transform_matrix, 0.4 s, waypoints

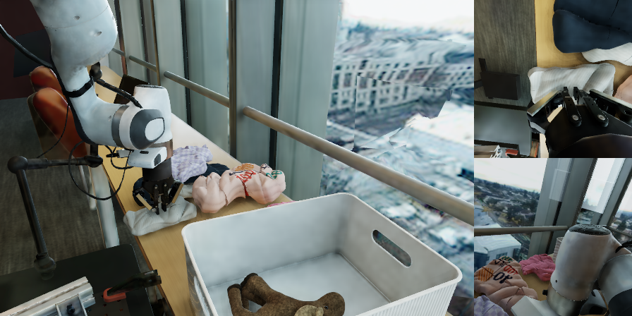R 414 409 19, -2 -1 -100, 98 17 -2, 16. Camera 295 -420 527, 35 85 -39, 92 -38 0
matrix: -0.174 0.985 -0.016 0.414 0.985 0.174 -0.009 0.409 -0.006 -0.017 -1.000 0.019; gripper: 0.016

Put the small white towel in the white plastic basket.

matrix: -0.160 0.987 -0.002 0.418 0.987 0.160 -0.004 0.411 -0.003 -0.002 -1.000 0.014; gripper: 0.000
